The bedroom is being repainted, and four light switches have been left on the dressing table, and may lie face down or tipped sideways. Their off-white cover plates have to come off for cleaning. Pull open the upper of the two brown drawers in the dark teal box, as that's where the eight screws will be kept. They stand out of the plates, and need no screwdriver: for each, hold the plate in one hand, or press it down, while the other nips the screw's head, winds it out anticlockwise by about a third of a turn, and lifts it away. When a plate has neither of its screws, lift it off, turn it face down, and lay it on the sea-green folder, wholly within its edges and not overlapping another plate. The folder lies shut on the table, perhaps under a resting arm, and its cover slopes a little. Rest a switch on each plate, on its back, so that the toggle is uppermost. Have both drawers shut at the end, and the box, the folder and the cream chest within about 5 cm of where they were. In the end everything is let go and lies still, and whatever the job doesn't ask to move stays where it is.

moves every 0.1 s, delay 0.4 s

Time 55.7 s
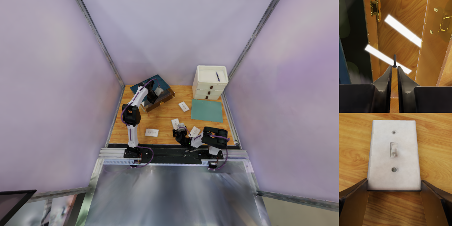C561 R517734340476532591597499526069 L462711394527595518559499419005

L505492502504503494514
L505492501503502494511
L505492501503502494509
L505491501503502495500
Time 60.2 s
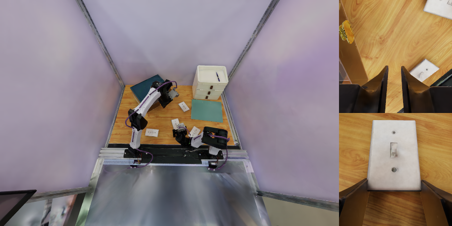C561 R517734340476532591597499526069 L490691371521597513549502413016

L524531478499498506500
L518521487501498504500
L519523486501498504500
L519529485500498505500
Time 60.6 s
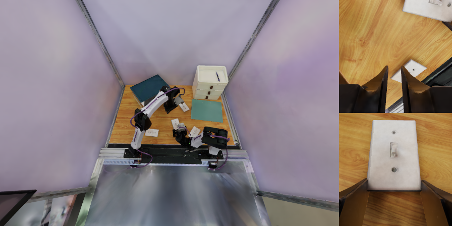C561 R517734340476532591597499526069 L498703360510599502546497412016

L522536480499498507500
L517530484499499506500
L518530483499499506500
L515527485499499506500
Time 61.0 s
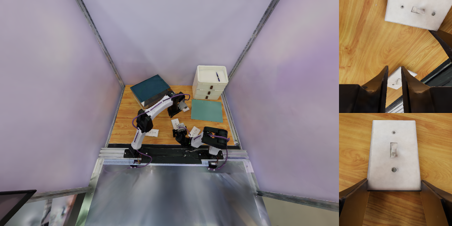C561 R517734340476532591597499526069 L504708355509600502546498411016

L515527485499498506500
L513528485499499506500
L511523487500499506500
L508518490500499505500
